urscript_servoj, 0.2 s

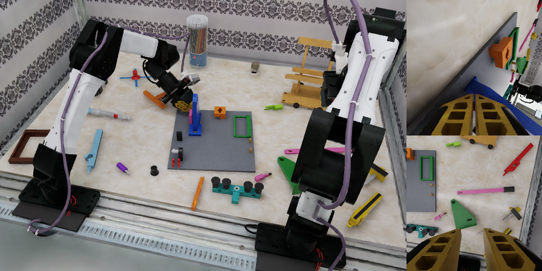R joints -15 66 77 -78 -10 -24, 234 -335 248, 41 7 -91, 19 -98 1, 25. L joints -14 137 104 -57 51 1, 394 54 32, -23 -73 -64, -18 -62 77, 0. Camera -433 -181 755, 69 17 -70, 23 -97 -1
servoj([-0.2602, 1.1514, 1.3457, -1.3636, -0.1729, -0.4245]) # right
rq_move(187) # right
servoj([-0.2384, 2.3996, 1.8098, -0.9924, 0.8899, 0.0213]) # left
rq_move(255) # left

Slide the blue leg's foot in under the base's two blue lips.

rq_move(185) # right
servoj([-0.2363, 2.3988, 1.8109, -0.9939, 0.8866, 0.0236]) # left
